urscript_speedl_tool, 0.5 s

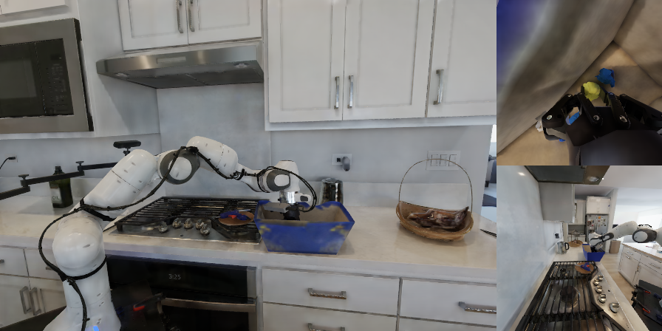R 176 495 948, 3 98 -21, -53 19 83, 36. Camera 519, 0 17 99, 100 3 0

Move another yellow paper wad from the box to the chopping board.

speedl(in_tool([0.027, -0.039, -0.245, 0.00, 0.00, 0.00]), a=5)
rq_move(255)
